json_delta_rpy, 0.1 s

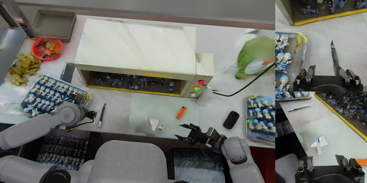R 283 -245 107, 34 64 -70, 88 -47 0, 55. L 348 216 74, 33 -9 -94, -25 -97 0, 44. Camera 51 -46 1124, 39 2 -92, 9 -100 1

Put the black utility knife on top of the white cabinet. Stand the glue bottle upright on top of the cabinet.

{"right": {"position": {"x": -0.2, "y": 1.3, "z": -0.4}, "rotation": {"roll": -0.1, "pitch": 0.0, "yaw": 0.3}, "grip": 0.62}, "left": {"position": {"x": -0.6, "y": -2.0, "z": 0.3}, "rotation": {"roll": -0.1, "pitch": 0.7, "yaw": 0.1}}}
